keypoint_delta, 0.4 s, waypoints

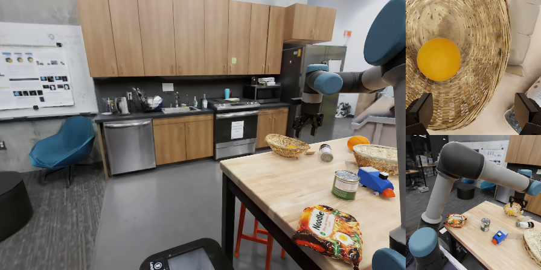R 467 280 862, 3 100 9, 97 -5 25, 72. Camera 399, -1 30 95, 100 2 0

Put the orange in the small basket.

R454516528488497485501505469
